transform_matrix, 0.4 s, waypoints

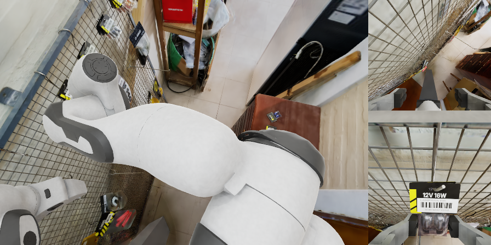R 611 70 533, 41 46 -79, 75 -67 0, 41. L 319 231 492, -5 -1 -100, 4 -100 1, 78. Camera 201 -113 1108, 29 -14 -95, -44 -90 0
right matrix: 0.527 0.745 0.408 0.611 0.588 -0.667 0.459 0.070 0.614 -0.003 -0.790 0.533; gripper: 0.041
left matrix: 0.998 0.039 -0.049 0.319 0.039 -0.999 -0.008 0.231 -0.049 0.006 -0.999 0.492; gripper: 0.078

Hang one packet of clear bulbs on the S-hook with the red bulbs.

right matrix: 0.527 0.746 0.409 0.609 0.589 -0.666 0.457 0.068 0.613 0.000 -0.790 0.536; gripper: 0.040
